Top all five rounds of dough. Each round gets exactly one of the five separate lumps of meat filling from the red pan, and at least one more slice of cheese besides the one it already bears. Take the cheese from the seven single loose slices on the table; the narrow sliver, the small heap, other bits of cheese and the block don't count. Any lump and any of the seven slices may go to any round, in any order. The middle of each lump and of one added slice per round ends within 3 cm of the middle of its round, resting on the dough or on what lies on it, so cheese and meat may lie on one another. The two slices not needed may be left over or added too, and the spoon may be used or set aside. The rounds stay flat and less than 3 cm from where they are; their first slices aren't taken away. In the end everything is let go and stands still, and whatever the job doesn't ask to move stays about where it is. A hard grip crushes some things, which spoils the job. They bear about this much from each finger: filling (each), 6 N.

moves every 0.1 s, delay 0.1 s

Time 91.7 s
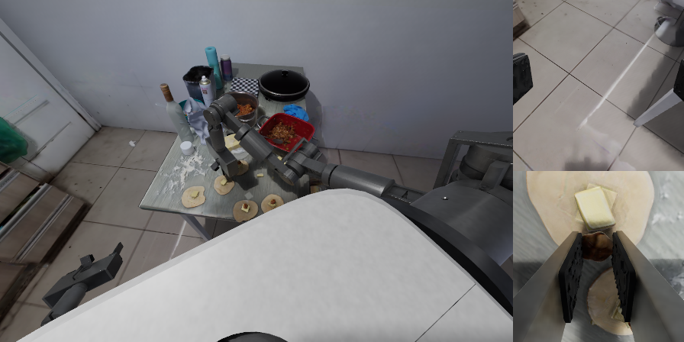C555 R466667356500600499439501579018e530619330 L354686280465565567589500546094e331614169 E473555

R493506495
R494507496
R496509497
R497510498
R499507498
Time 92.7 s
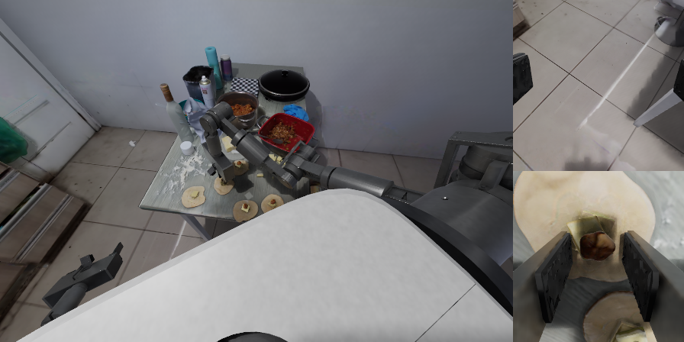C555 R463672355500600500439500579033e529620327 L354686280465565567589500546094e331614169 E473555

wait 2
R500493500
R500485500
R511472511508501500500
R522461522515502500500
R526459524510501499500
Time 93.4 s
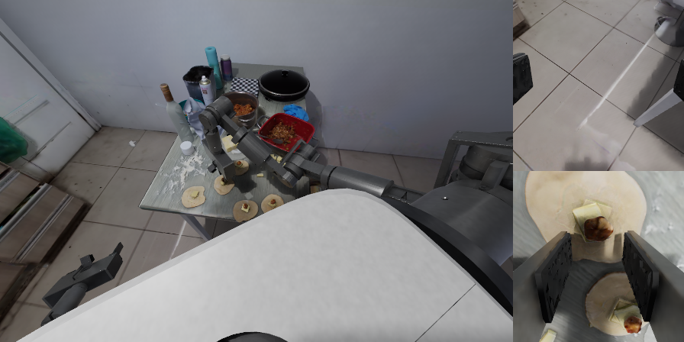C555 R467661358500600510440492579033e530618330 L354686280465565567589500546094e331614169 E473555

R527459523504500499500
R526458524
R526458523
R526458524
R526458524
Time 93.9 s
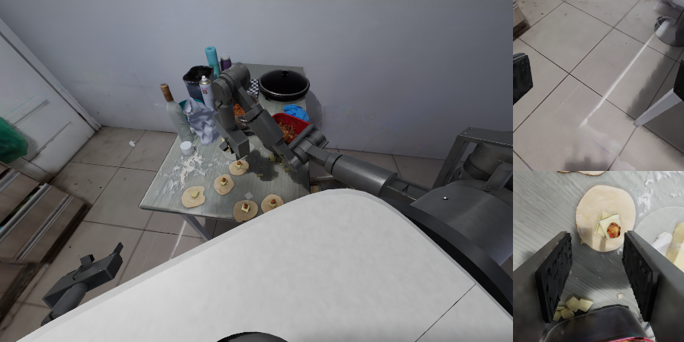C555 R482640371502599514440490579033e535611342 L354686280465565567589500546094e331614169 E473555

R527457524e505477520
R526457524e504476519
R515476513
R503494504
R500500500
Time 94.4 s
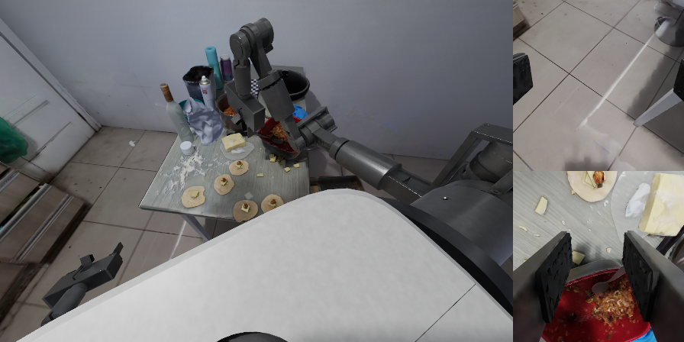C555 R491623380501599515441489580033e540603352 L354686280465565567589500546094e331614169 E473555

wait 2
R505505508e506503502
R518519530499500501500e522509508
R538537556498500501500e541515514
R560550573498500501500e557519516
R580558579e568521514
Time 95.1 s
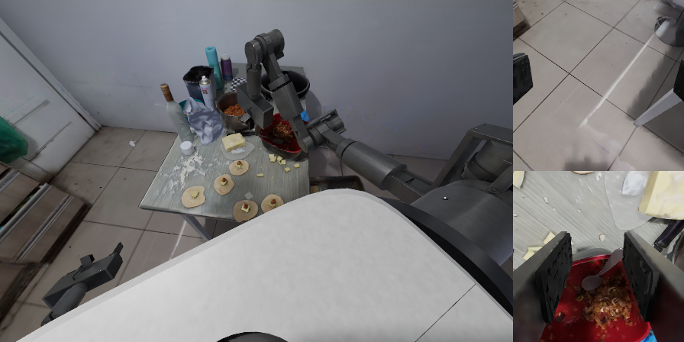C555 R505637401500599513439490578033e553607355 L354686280465565567589500546094e331614169 E473555

R594559575e571519510
R598552563502502499500e567515505
R584539547503502499500e554510501
R557524526e534505500
R523509509e513501500
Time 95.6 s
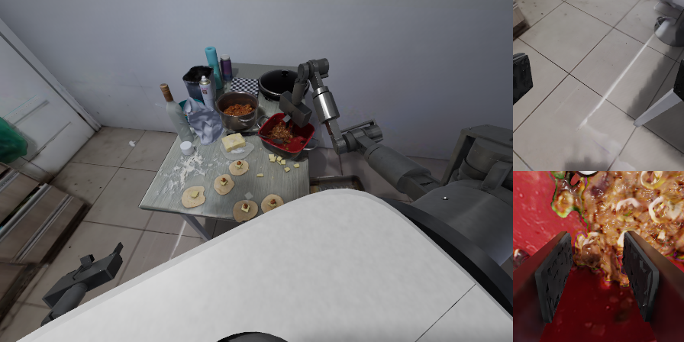C555 R551663430501599513441490580033e582615358 L354686281466565567589500546094e331614170 E473555

R504501501
hold
hold
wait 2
R497504501
R495507502
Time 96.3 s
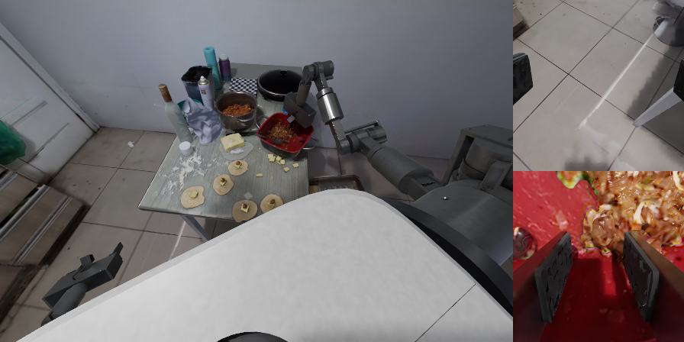C555 R549663431500599514440489580033e584615358 L354686280465565567589500546094e331614169 E473555

R494507501
R495508501500500499500
R497509501
R498508501
R499509502
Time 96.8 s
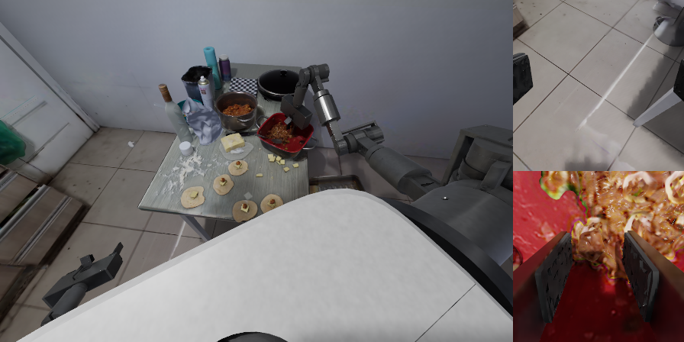C555 R547667432501599514440489579033e582616357 L354686280465565567589500546094e331614169 E473555

R500511502e494504496
R500508501e493504496
R499504500
R500502500500500500484
R500500500500500500484
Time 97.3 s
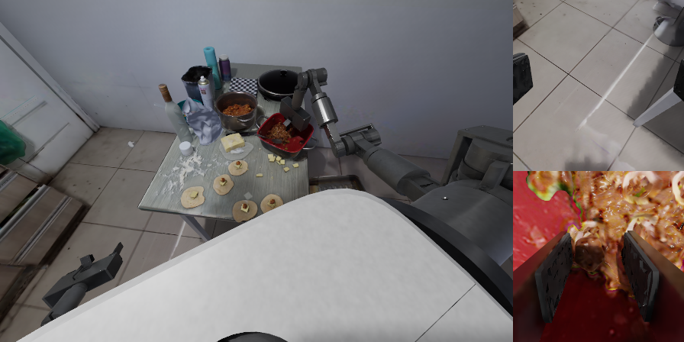C555 R547670433501599514440489579023e580617357 L354686280465565567589500546094e331614169 E473555

R500500500500500500494
hold
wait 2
R500493499
R500485498
R489477482494501504500
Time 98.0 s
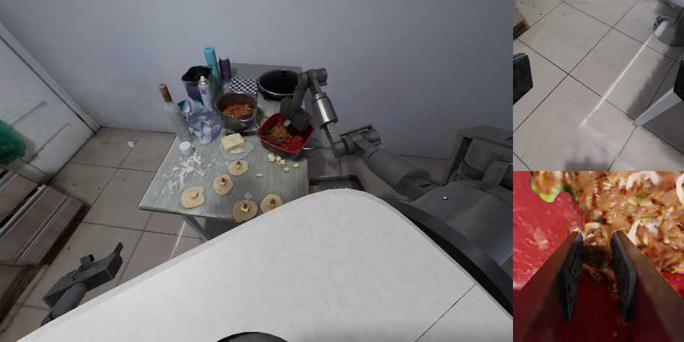C555 R547669431502599513440490579018e579616357 L354686280465565567589500546094e331614169 E473555

R478470467488501508500
R475468463487499506500
R475469462488497502500
R474469464494497501500
R475468464
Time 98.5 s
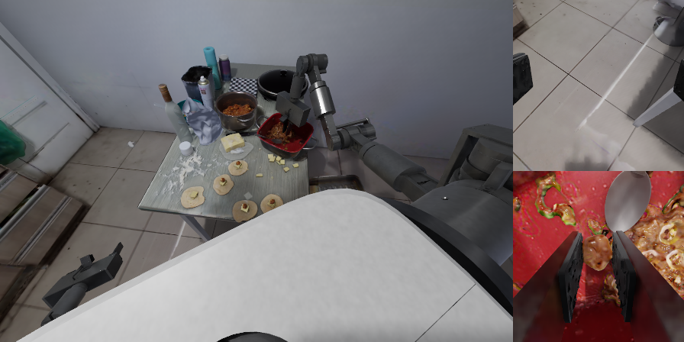C555 R535652413494600494439501579018e572611359 L354686280465565567589500546094e331614169 E473555

R475469463e475503492
R475470463e472500492
R485483479
R496496495
hold
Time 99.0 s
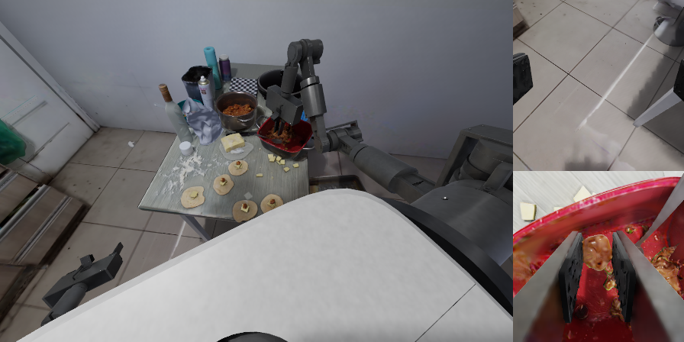C555 R525640399494600494438500578018e562611356 L354686280465565567589500546094e331614169 E473555

hold
hold
R492503499e494499499
R469510494499501500500e480500493
R441518485498501500500e462500486
R417524474498501501500e448499477
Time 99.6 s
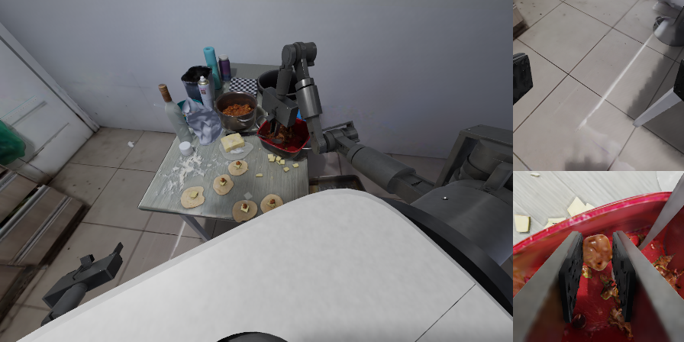C555 R513644396493600493440502580018e554611352 L354686280465565567589500546094e331614169 E473555

R400529459e438498467
R391530444499499500500e434495459
R391528432e434491453
R398526424e440489449
R411521421501498500500e449488448
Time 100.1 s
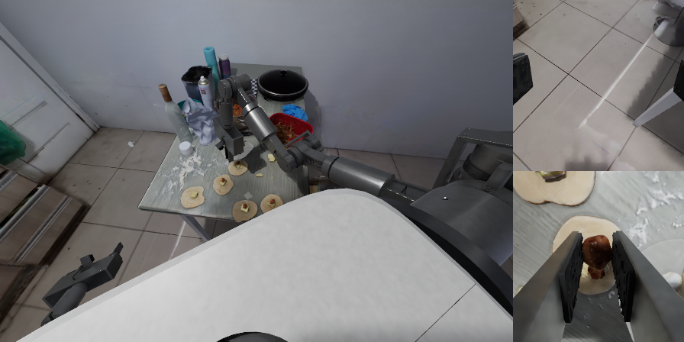C555 R459661366493599491441503581018e525609332 L354686280465565567589500546094e331614169 E473555

R430516428502497500500e460489454
R450511442502498500500e472491463
R471505463e484494477
R489501486e494498491
R498500498
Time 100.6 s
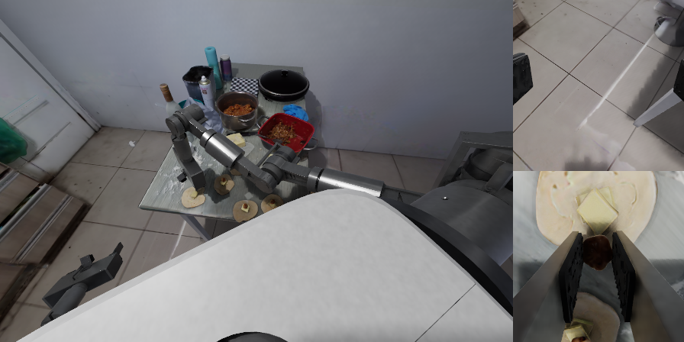C555 R435666340493600493439501579018e510605315 L354686279465565567589500546094e331614169 E473555

hold
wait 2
R497502497
R493504495501499500500
R492505495
R493505495
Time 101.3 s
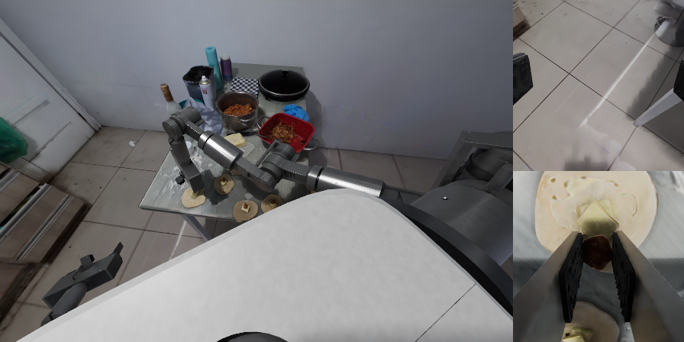C555 R433667338494600494439501579018e509604316 L354686280465565567589500546094e331614169 E473555

R494506495
R494507496
R495508497
R497509498
R499507499
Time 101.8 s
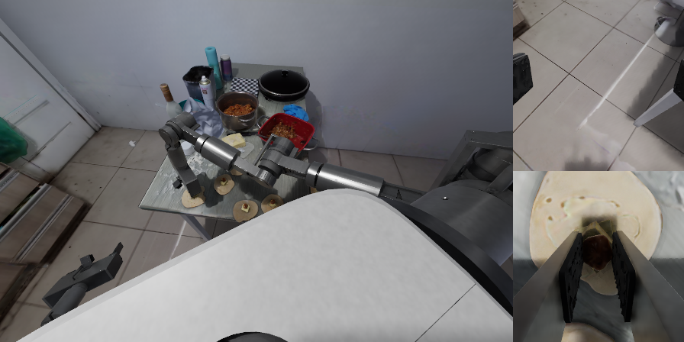C555 R431672336494600494439500579018e509603318 L354686280465565567589500546094e331614169 E473555

R500504500
R500502500500500500515
R500500500500500500515
hold
hold
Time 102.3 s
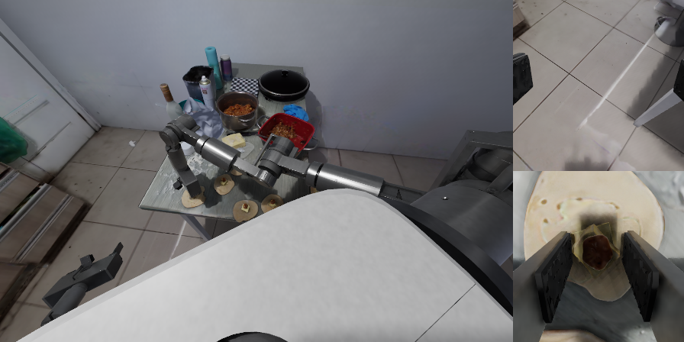C555 R431672336493600495439500579033e509603318 L354686280465565567589500546094e331614169 E473555

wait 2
R500493500
R500485500
R506469498
R511454496
R512450496
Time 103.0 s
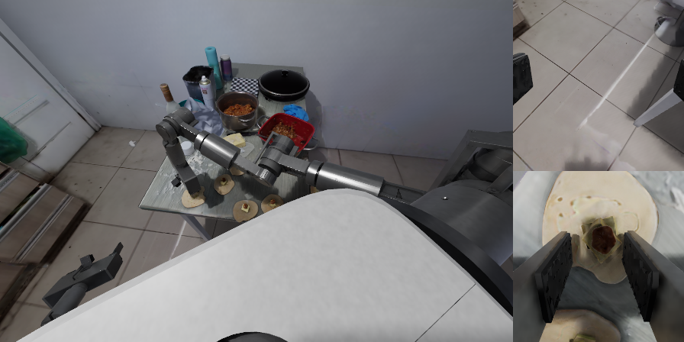C555 R434658335494600495439501579033e509601319 L354686280465565567589500546094e331614169 E473555

R512451496
R507472498
R502493500
hold
hold
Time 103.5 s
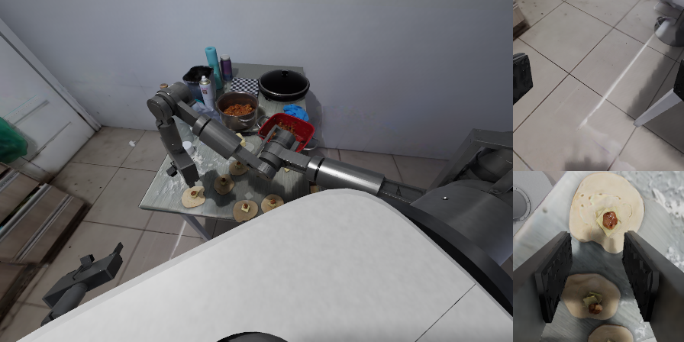C555 R436646335493600495438500579033e509599321 L354686280465565567589500546094e331614169 E473555

hold
hold
hold
hold
hold
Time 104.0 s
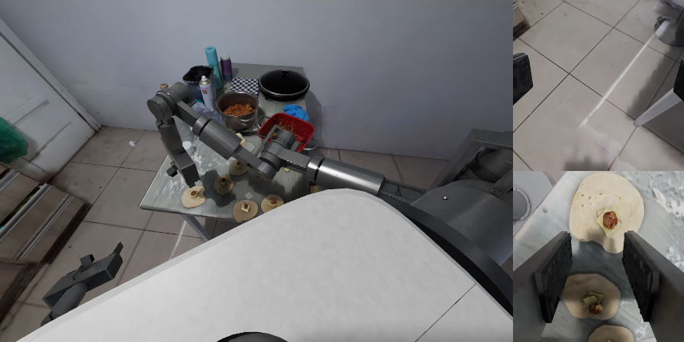C555 R436646335493600495438500579033e509599321 L354686280465565567589500546094e331614169 E473555

hold
hold
hold
hold
hold
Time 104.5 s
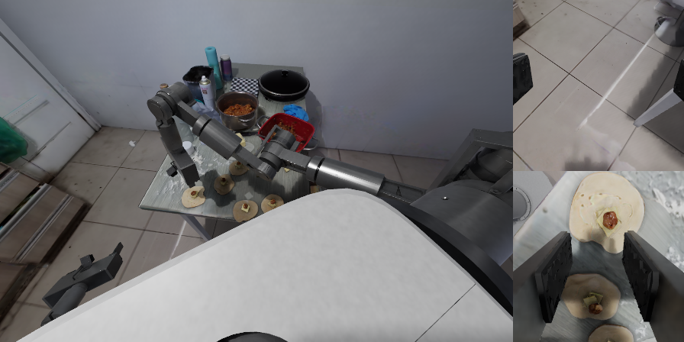C555 R436646335493600495438500579033e509599321 L354686280465565567589500546094e331614169 E473555

hold
hold
hold
hold
hold
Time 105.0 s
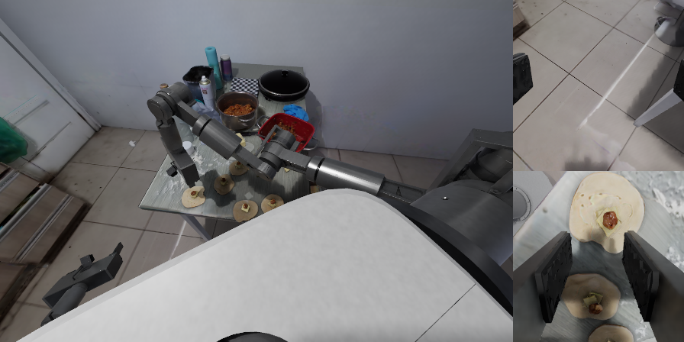C555 R436646335493600495438500579033e509599321 L354686280465565567589500546094e331614169 E473555

done
